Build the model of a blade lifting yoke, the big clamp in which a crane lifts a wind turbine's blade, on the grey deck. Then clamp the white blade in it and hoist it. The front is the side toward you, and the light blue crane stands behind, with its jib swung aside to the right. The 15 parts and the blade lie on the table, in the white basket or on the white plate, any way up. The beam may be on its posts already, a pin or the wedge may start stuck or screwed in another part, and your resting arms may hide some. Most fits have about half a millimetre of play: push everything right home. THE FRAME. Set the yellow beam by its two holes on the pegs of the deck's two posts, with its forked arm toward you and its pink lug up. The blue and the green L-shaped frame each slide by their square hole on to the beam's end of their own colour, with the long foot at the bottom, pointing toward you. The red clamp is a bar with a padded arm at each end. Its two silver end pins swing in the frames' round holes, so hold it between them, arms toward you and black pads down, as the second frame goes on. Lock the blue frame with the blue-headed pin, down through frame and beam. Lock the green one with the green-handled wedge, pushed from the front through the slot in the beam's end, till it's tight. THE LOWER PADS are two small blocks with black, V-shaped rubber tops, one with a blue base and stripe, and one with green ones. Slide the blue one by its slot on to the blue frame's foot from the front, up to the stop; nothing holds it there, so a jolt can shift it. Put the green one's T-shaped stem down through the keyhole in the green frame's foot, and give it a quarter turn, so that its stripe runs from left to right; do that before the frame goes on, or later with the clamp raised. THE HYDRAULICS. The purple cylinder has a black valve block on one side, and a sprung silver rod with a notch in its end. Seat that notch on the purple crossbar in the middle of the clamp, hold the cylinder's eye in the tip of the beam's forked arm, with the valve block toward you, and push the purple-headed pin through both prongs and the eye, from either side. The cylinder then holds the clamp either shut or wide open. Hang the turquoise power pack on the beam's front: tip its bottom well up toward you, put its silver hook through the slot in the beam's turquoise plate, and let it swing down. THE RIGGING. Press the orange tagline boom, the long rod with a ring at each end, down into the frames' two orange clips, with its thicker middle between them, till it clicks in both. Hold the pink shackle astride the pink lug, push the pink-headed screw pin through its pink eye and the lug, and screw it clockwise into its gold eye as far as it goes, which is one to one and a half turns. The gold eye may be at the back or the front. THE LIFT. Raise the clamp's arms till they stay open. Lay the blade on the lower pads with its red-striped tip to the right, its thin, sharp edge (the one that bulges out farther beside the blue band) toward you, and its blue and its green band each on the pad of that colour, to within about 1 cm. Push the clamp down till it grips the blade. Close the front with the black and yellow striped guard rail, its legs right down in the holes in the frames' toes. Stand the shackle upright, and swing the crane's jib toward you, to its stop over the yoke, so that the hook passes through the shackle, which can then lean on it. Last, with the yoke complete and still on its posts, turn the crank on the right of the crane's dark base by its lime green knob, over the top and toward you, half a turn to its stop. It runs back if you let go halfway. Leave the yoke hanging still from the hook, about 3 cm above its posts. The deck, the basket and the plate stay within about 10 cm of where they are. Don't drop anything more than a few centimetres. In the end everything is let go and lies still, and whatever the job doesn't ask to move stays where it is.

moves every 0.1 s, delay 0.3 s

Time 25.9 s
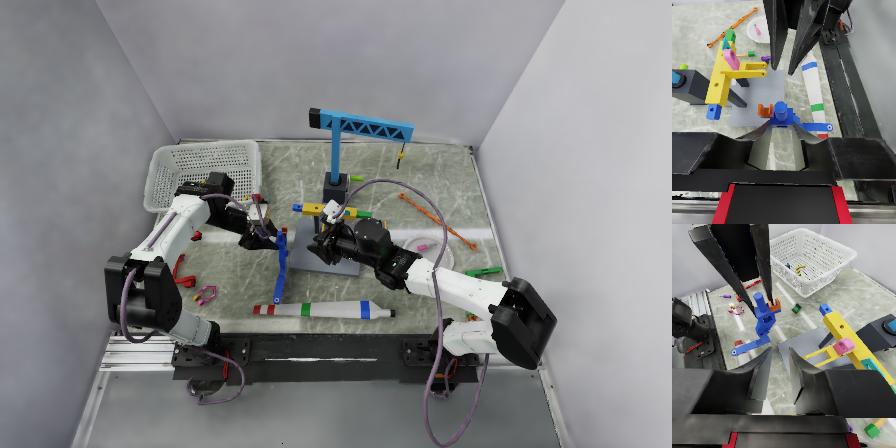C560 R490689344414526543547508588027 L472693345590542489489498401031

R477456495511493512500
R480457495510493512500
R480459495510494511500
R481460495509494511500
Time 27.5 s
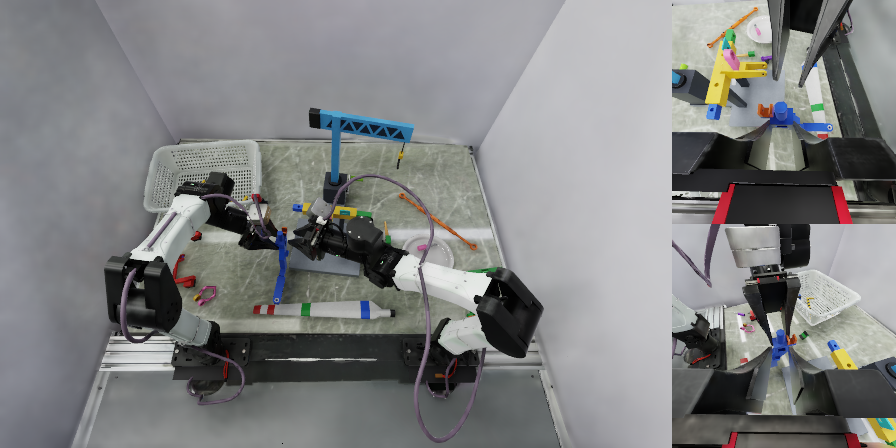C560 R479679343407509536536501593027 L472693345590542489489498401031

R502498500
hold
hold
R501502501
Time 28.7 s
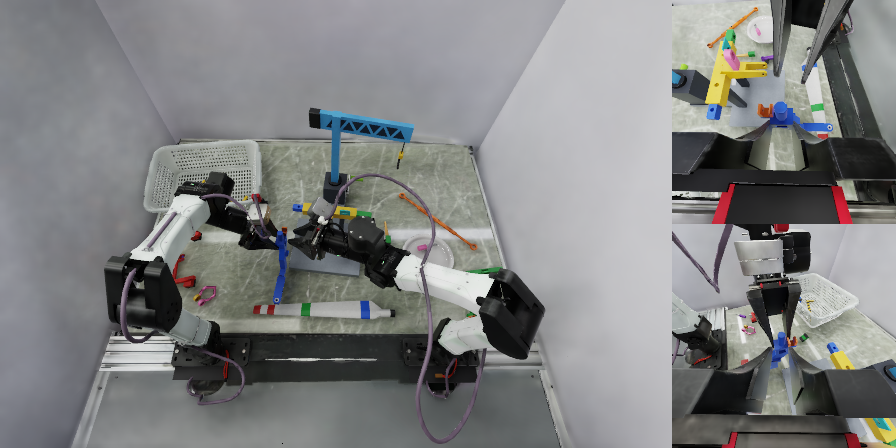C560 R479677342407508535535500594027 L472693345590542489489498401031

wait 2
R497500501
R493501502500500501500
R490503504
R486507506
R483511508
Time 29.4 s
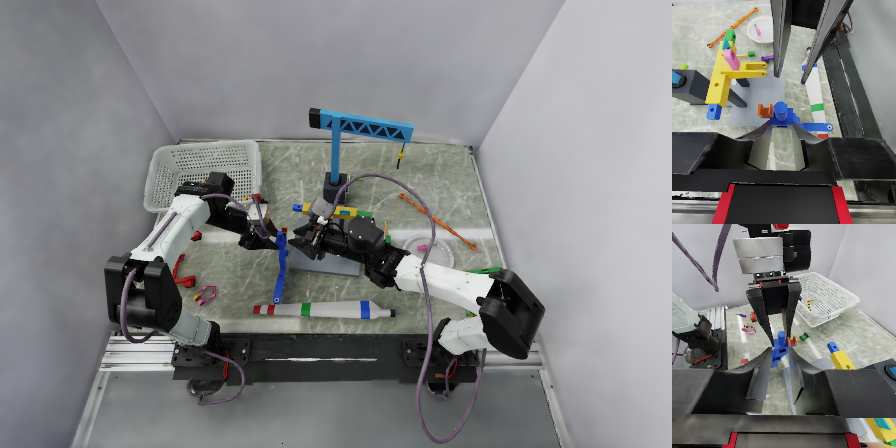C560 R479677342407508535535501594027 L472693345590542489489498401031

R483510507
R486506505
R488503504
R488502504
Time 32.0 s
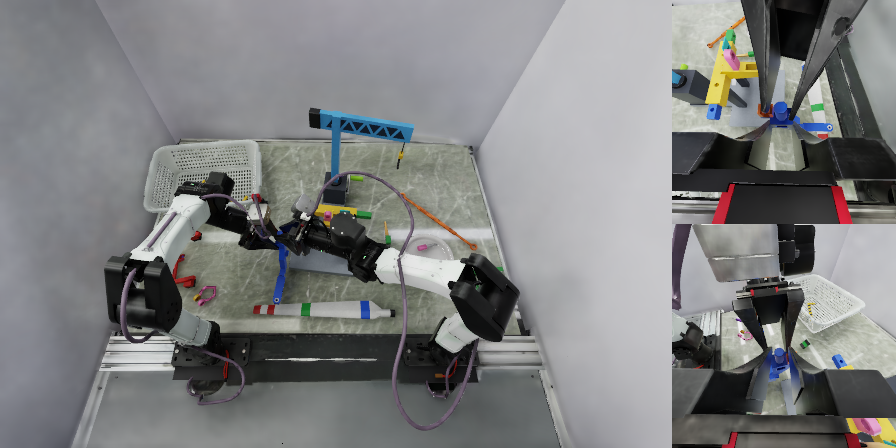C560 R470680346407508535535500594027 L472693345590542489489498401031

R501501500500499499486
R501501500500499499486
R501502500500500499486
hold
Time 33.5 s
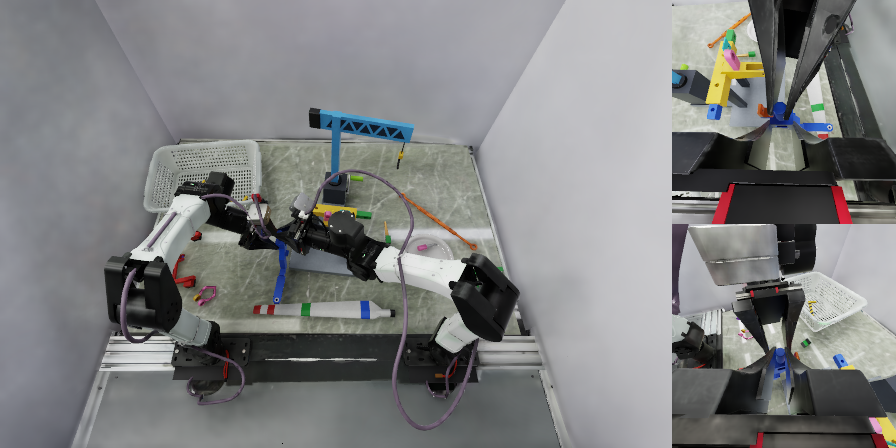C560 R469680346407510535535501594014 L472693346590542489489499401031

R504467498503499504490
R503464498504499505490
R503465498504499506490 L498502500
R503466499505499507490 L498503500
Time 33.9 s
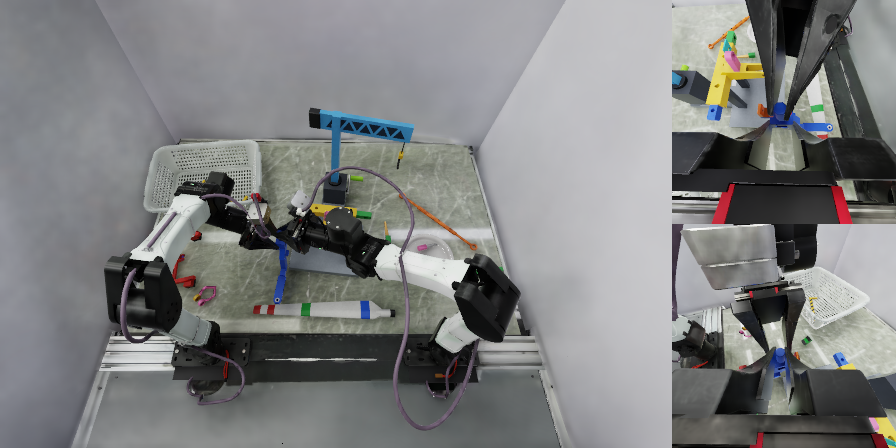C560 R470680346407514534535503594014 L472692345590541489489498401031

R503466499505499508490 L498503500
R503466499505500508490 L498504500
R503466499505500508490 L498503501
R503466499506500508490 L498503500
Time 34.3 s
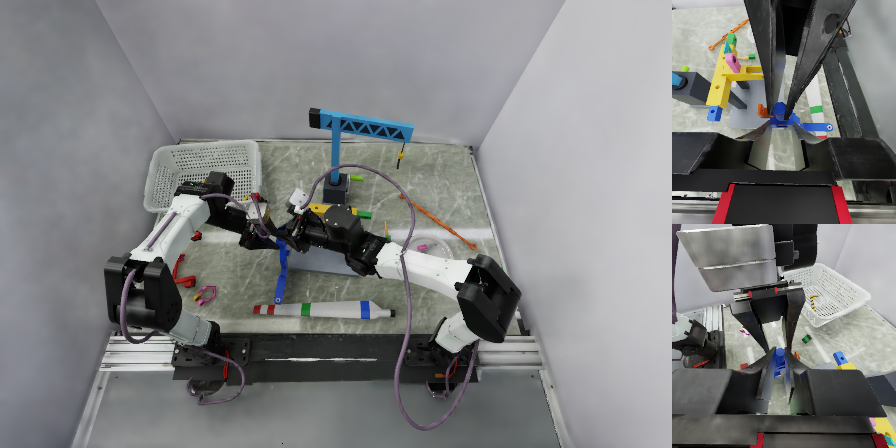C560 R470679346407517534535503594014 L472692345591541489489498401031

R502468499505500508490 L498504501
R502478499504500506490 L499502500
hold
R498516502498500497490 L502498500
R498520502497500496490 L503498499
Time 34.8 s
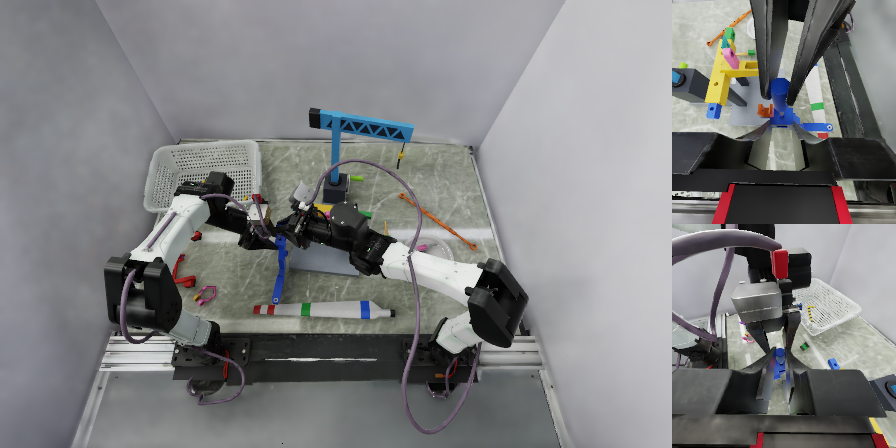C560 R470669346406508534535501594014 L471693345589544489489499401031

R498520502497500496490 L502498499
R498519502497500496490 L502498500
R500515502498500497490 L502498500
R501510501 L502498499
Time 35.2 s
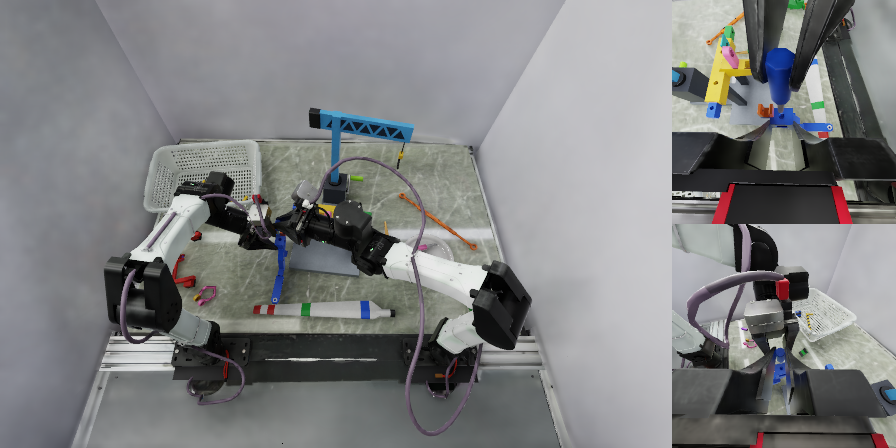C560 R470666345406504534534500594014 L471693345589544489489499401031

R502507499 L502498499
R501505499 L502498500
R501503499
R500500499
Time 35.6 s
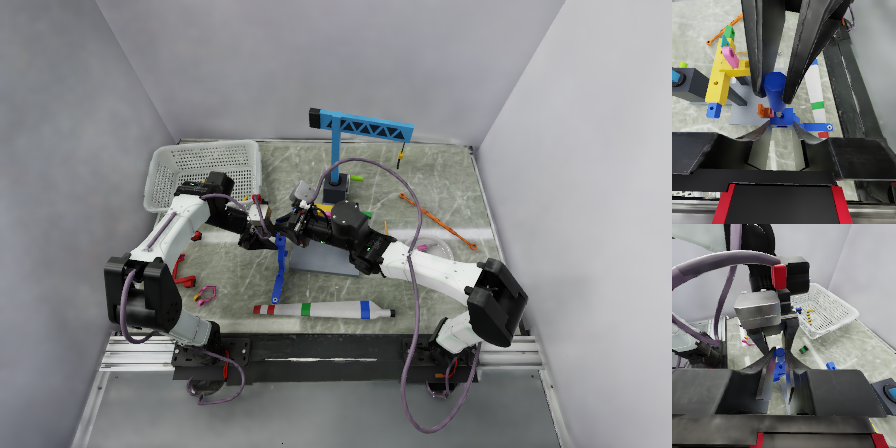C560 R470669346406507534535501594014 L471693345589544489489499401031

hold
hold
hold
hold
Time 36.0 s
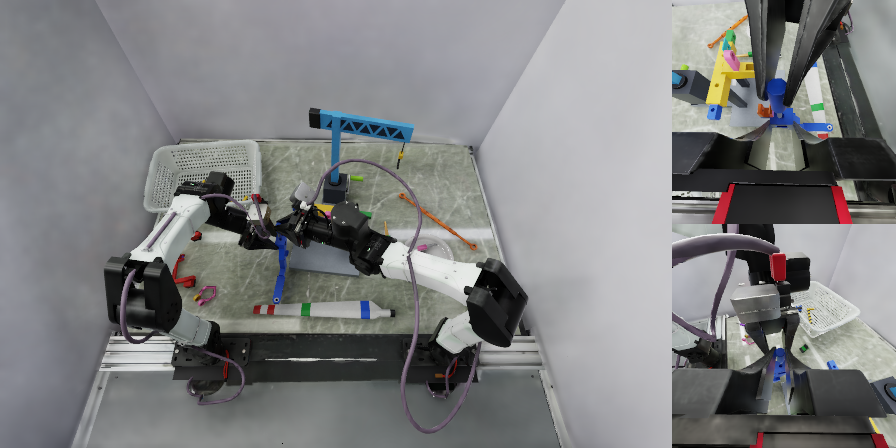C560 R470670346406508534534501594014 L472692345590543489489499401031

R504500499499500499490
R509500498499501498490
R515496498499504498490
R521490498499508498490
R524478501500515500490
R525472505500520502490
R523477511500524502490
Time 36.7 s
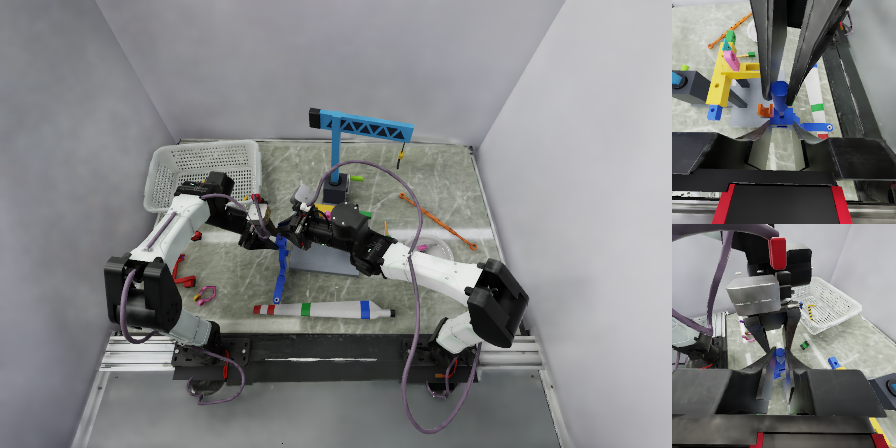C560 R471672345407511534535501594014 L472692345590542489489499401031

R521483513499526502490
R520494519499527502490
R520499522499528503490
R521508524499528503490 L503501501
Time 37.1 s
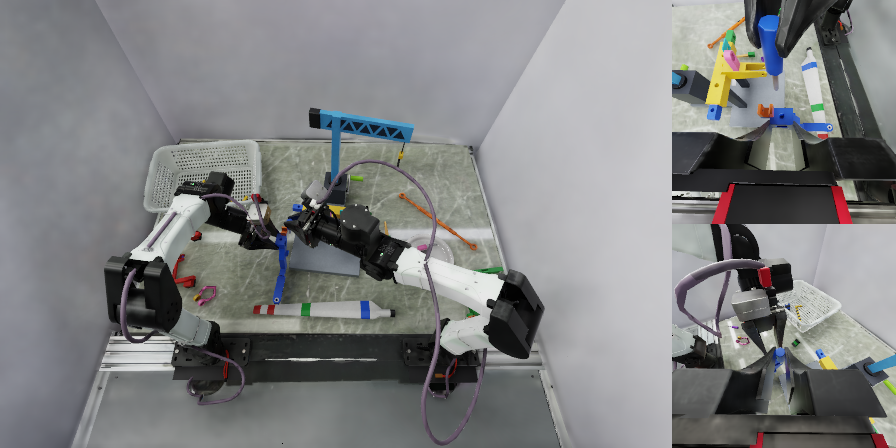C560 R478666347413509549549501587014 L472693345590542489489499401031

R520517524499527503490 L506501502501500500490
R516520521500524503490 L512502501501500499490
R513521519500522503490 L516503499
R509514513500517503490 L517505501500501498490
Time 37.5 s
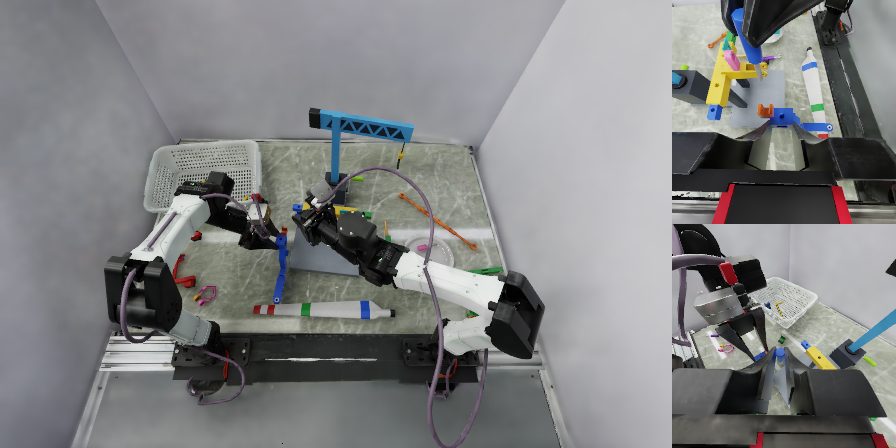C560 R483668352427510567568501574014 L472693346590542490489499401031

R506506508501512504490 L516503506500502498490
R503497504501508504490 L506501518501501497490
R501495502501506504490 L498503525499501497490
R500496500501504503490 L492501534
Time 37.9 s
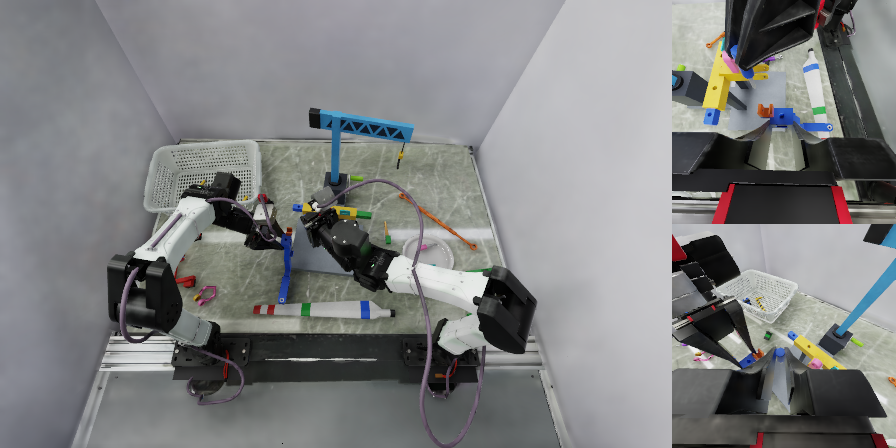C560 R487676357440512579579500561014 L475695346590542489489498401031

R499496500501503503490 L487497537501501497490
R498497499501502503490 L484495535502501498490
R498498499500502502490 L485495530501502498490
L486496526500502498490
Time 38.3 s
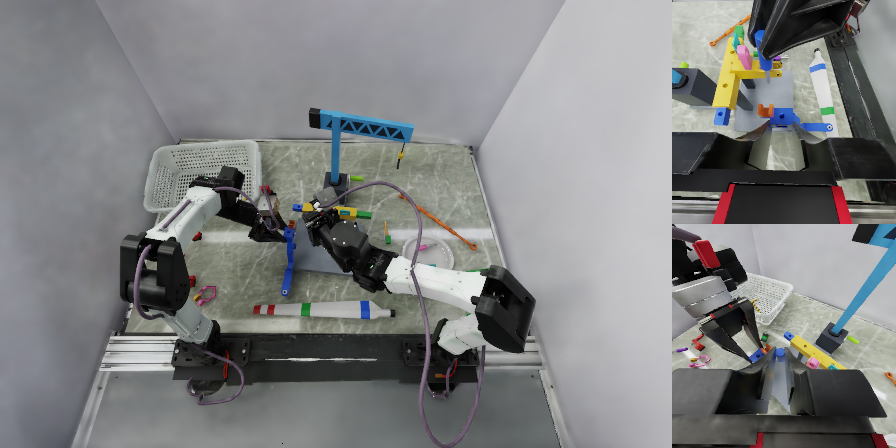C560 R488676358443511581582501557014 L475698355591540488489496401031

L486497525500502498490
L487498524
R500498500 L489497522
R500498500 L494496512
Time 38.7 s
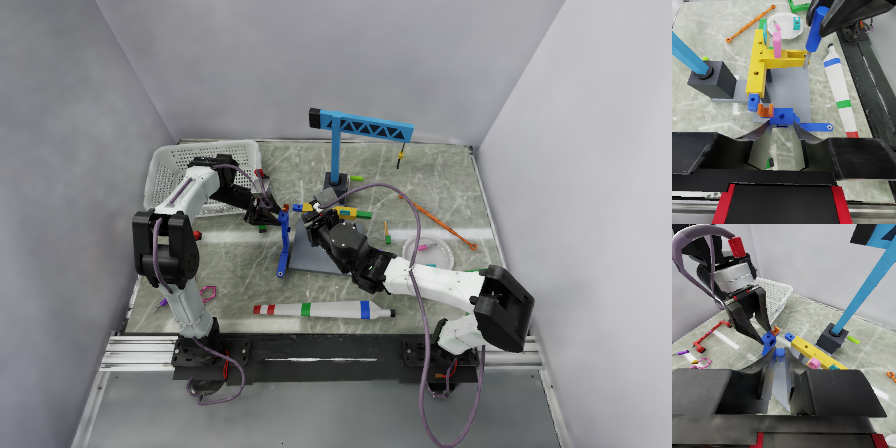C560 R487676358444510582583502556014 L470699368591540489489497401031

R499498500 L496495508
R499498500 L496495506499501498490
R499498500 L497495506
R499498500 L499498506
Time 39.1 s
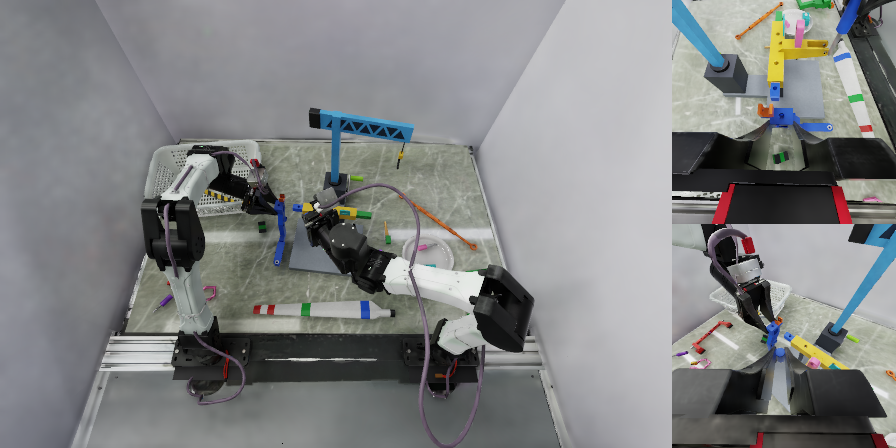C560 R487676358445510583583502555014 L467700377591539489489498401031

R499498500 L503498504
R499498500 L504496503
R499498500 L507496501
R499498500 L509497499
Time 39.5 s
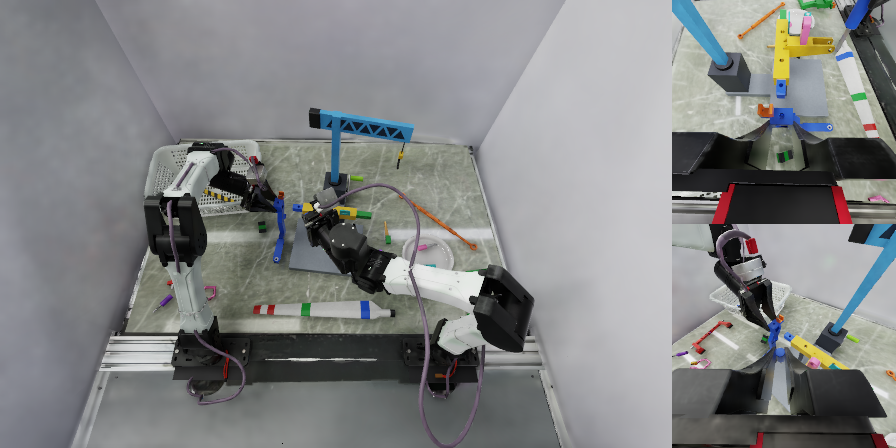C560 R487676358445510583583502555014 L466701380592538489489498401031

R499498500 L511498498
R499498500 L511499497
L512499495
L510498493
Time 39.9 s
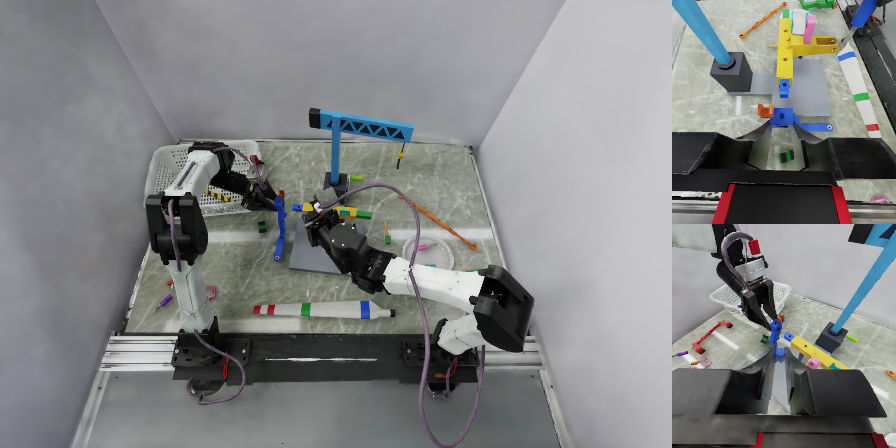C560 R487676358445510583583502555014 L466702381592538490489498401031

L508495494
L506493495
L505492494
L505491494
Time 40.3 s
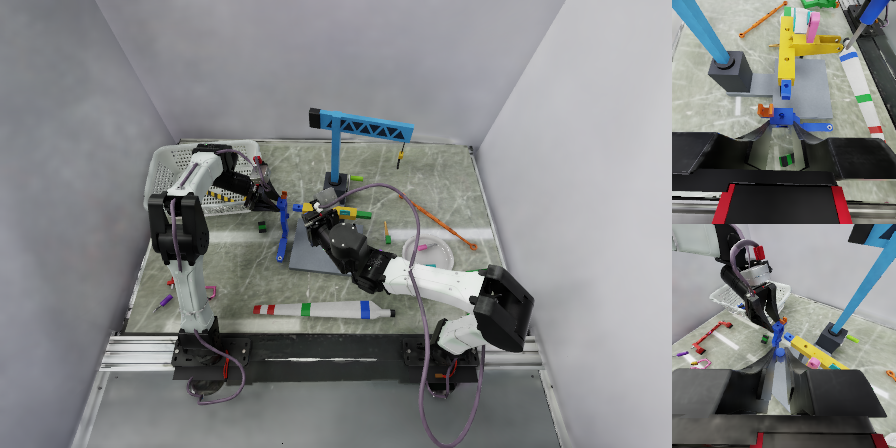C560 R487676358445509583583502555014 L468703381592538489490498401031

L506491494
L505491494
L504492495
L501492497
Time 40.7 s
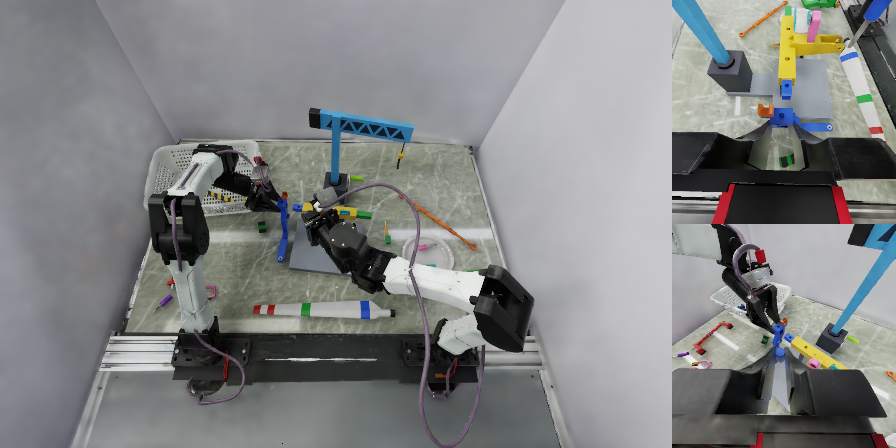C560 R487675358445509583583502555014 L468704381592538489490497401031

L500495499
hold
hold
hold
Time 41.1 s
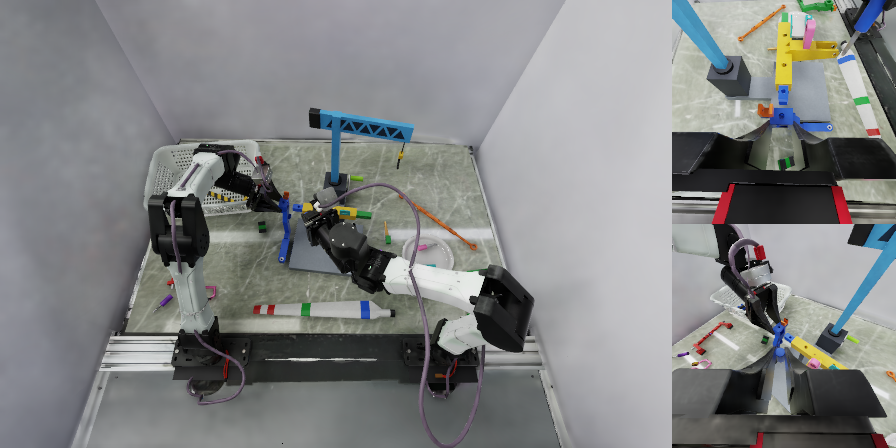C560 R487675358445509583583502555014 L470702380592537489489498401031

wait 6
L501502500
L502503500500500501490
L505504500
L507505500501499502490
L507503501
L506500502504500502490
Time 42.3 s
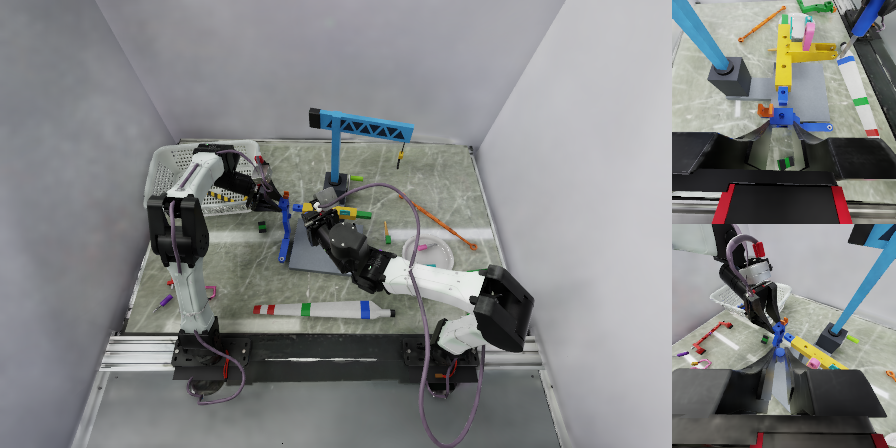C560 R487676358445509583583502555014 L470702380592537489489497401031

L504496504505500502490
L502496504505500502490
L501497503504500502490
L500498502504500502490
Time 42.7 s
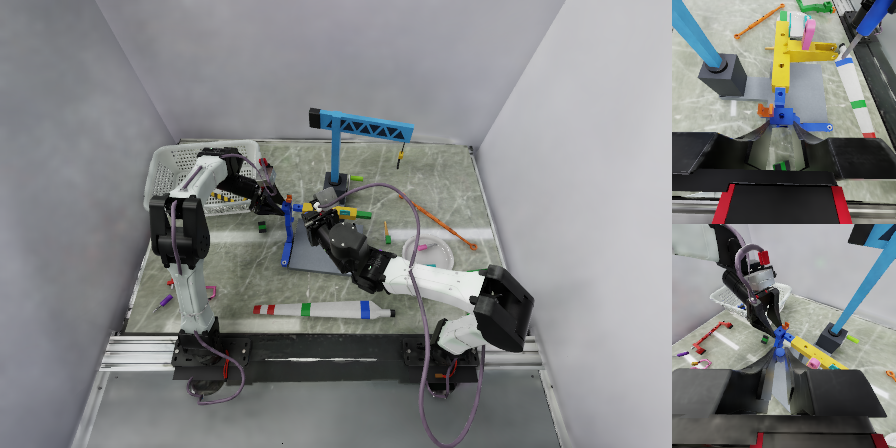C560 R487676358445509583583502555014 L472703378592537488490494401031

L500499502504500502490
L500499502504501502490
L500498503504501501490
L499499503503501501490
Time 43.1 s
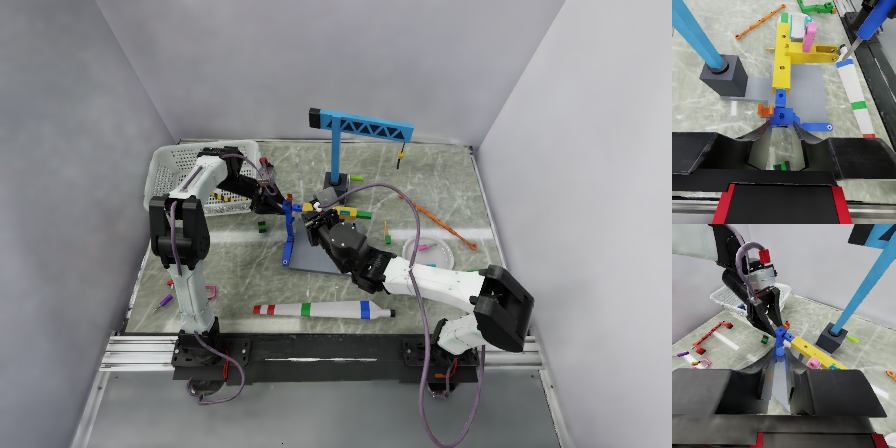C560 R487676358445509583583502555014 L472703378592538489490494401031

L499500503503500501490
L499500503503500502490
L499500503
hold
hold
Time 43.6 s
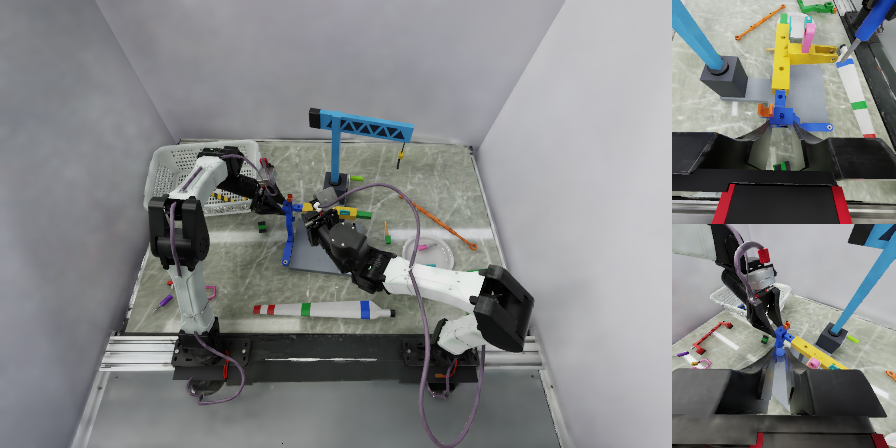C560 R487676358445509583583502555014 L472703379592538489490495401031

hold
hold
hold
hold
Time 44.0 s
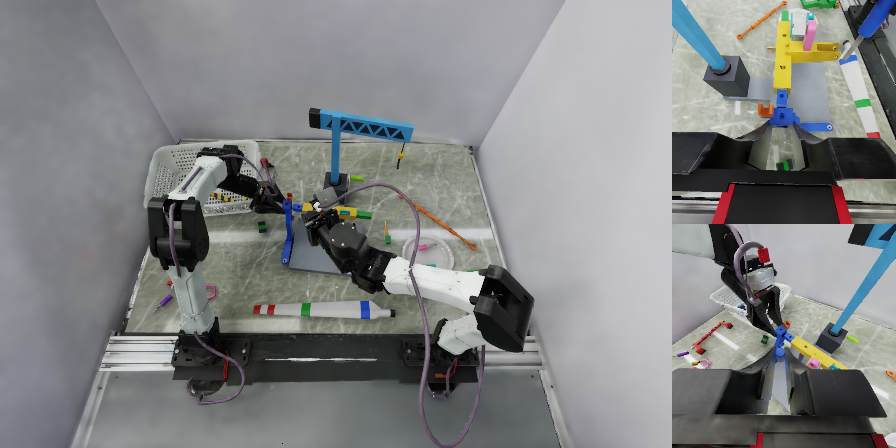C560 R487676358445509583583502555014 L472703379591540490490497401031

L501500500
L502500501
L502500501
L504500501
L504499501
L505500500
L505500499
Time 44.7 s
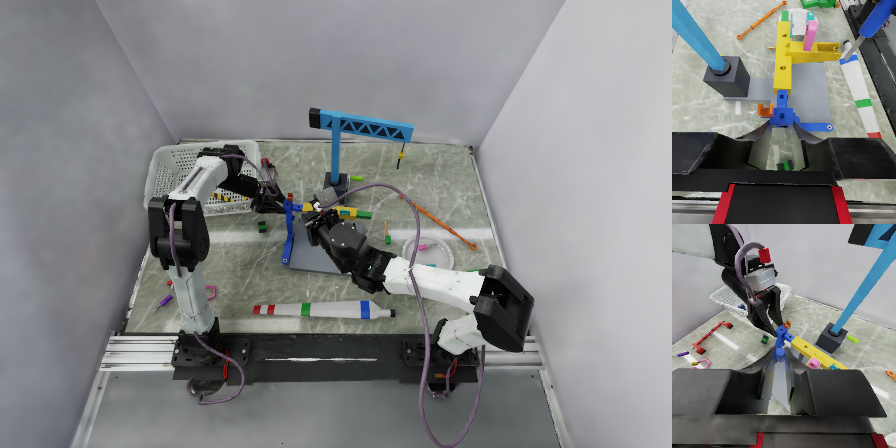C560 R487676358445509583583502555014 L473703379591540490490498401031

L503500499
hold
hold
L500502499
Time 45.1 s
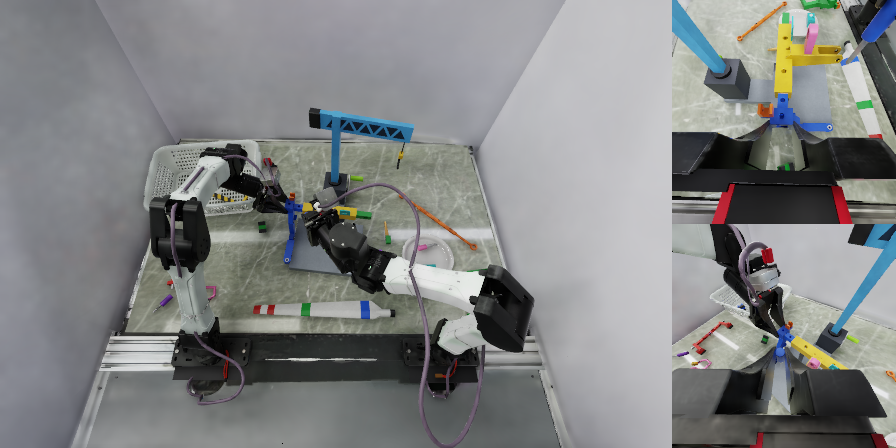C560 R487676358445509583583502555014 L474702379591540490490498401031

L500502499
hold
hold
hold
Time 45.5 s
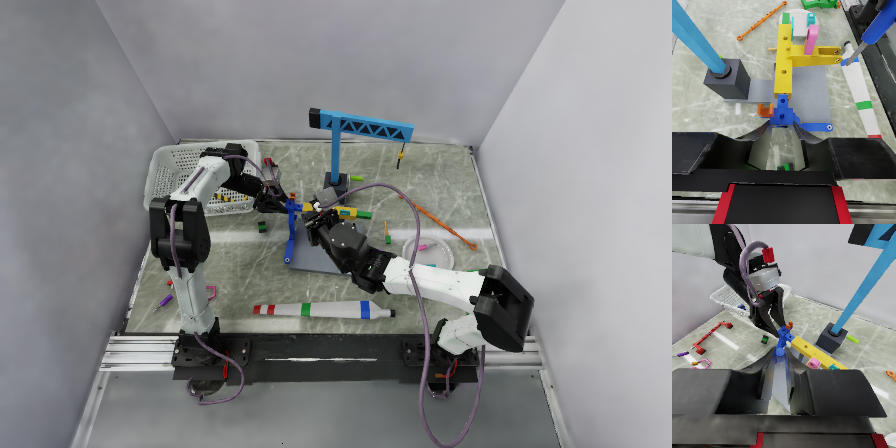C560 R487676358445509583583502555014 L474702379591540490490498401031

L503500499
L505500500
L508500500
L511500500
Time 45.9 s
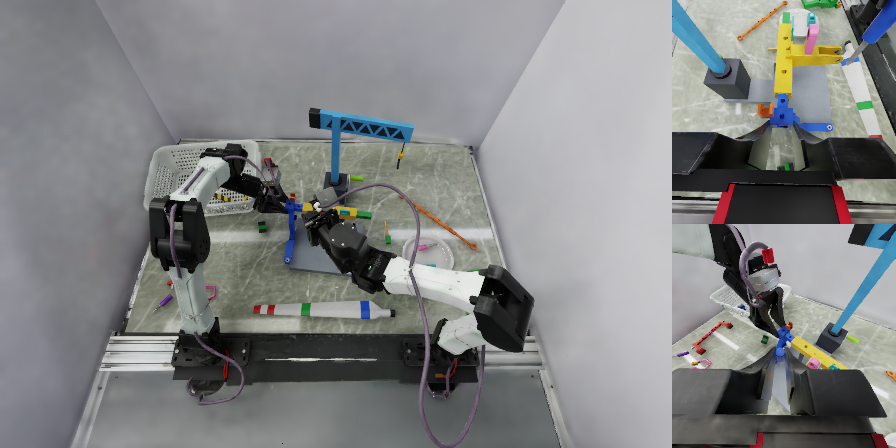C560 R487676358445509583583502555014 L474703379591540490490498401031

L510500500
L512501500
L515501499
L515501499501502498490
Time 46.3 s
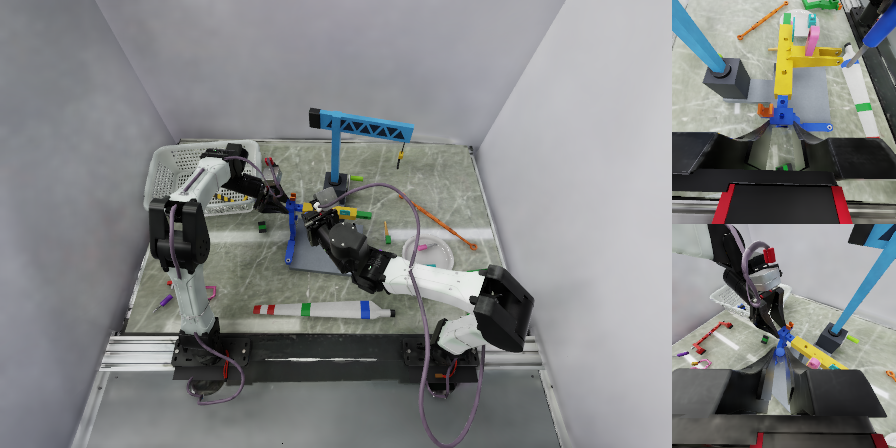C560 R487676358445509583583502555014 L475702379591540491492497400031

L500500500500500500490
hold
hold
hold
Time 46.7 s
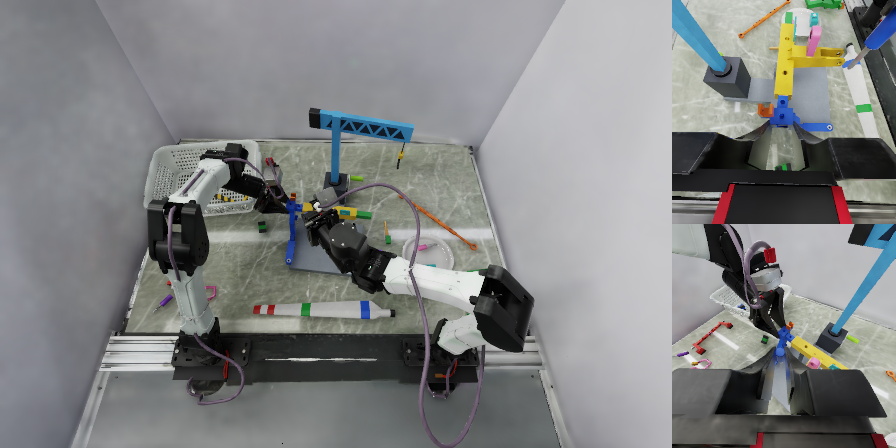C560 R487676358445509583583502555014 L475702379591541492493496400031

L503500500
L506500500
L508500500500501499490
L511499499501502498490
L514500499501503498490
L516500499501503497490
L518500498501503497490
L518500498500503497490
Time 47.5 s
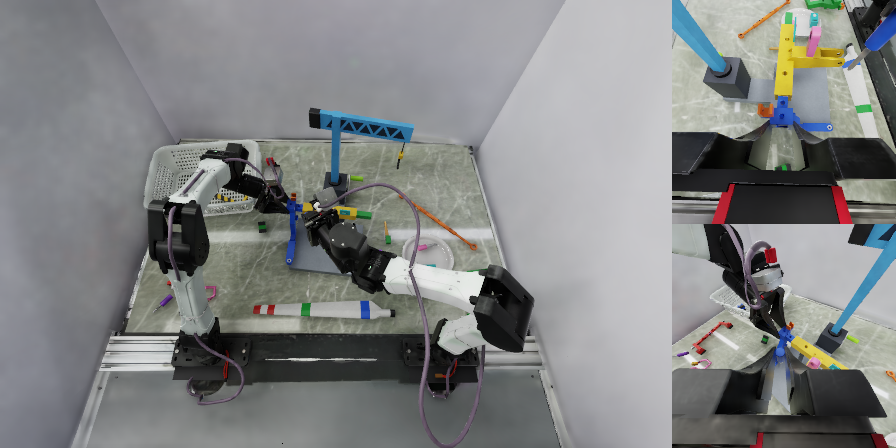C560 R487676358445509583583502555014 L475702379591541492493496400031

L516500498500503496490
L517500498500503496490
L517500498500503496490
L516500498500503496490
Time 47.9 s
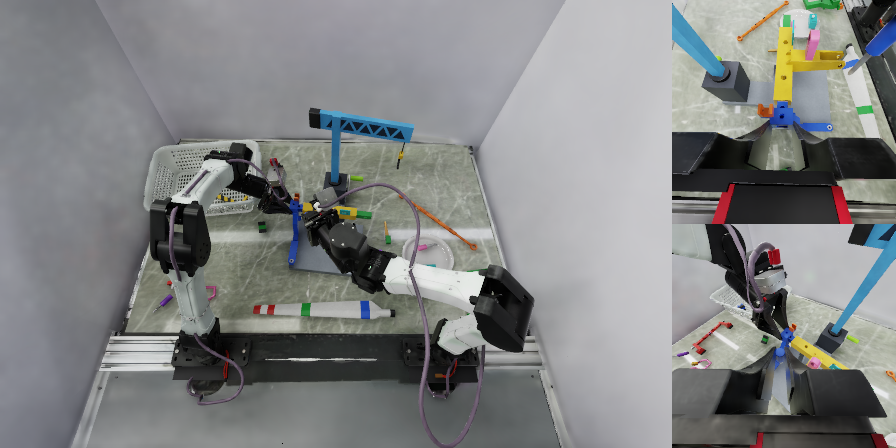C560 R487676358445509583583502555014 L477702379591541491492497400031

L500500500500500500490
hold
hold
hold
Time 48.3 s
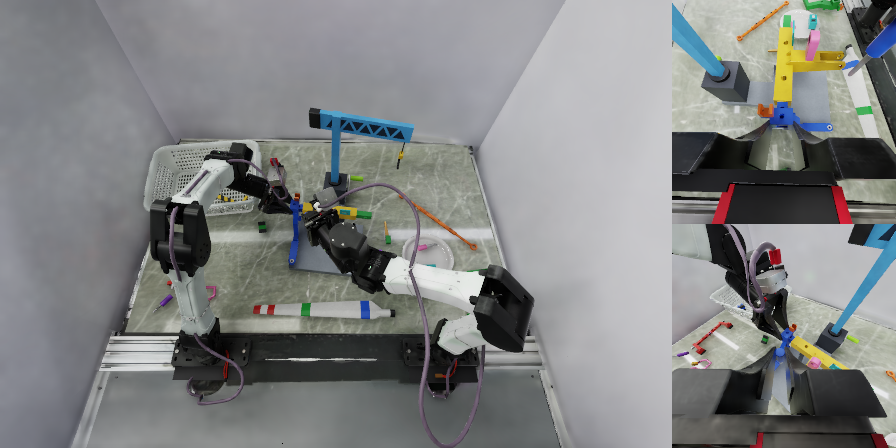C560 R487676358445509583583502555014 L478702379591541491492497400031

L500500500
L499500500501501498490
L498500500501502498490
L497500500501503497490
L497500501500502497490
L497500502500501497490
L499501502498501497490
L499501502497500497490
L499501502497500497490
